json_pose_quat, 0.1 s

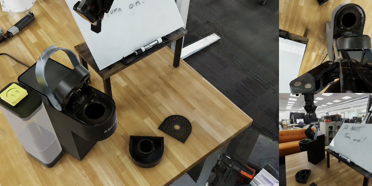R 588 -30 490, 9 10 -99, -4 99 10, 0. Camera 188 381 923, 36 -53 -77, -83 -56 0
{"arm": {"position": [0.588, -0.030, 0.490], "rotation": [0.047, -0.016, 0.998, 0.049], "gripper": 0.000}}

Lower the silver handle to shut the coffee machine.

{"arm": {"position": [0.644, -0.022, 0.499], "rotation": [0.046, -0.010, 0.999, -0.002]}}
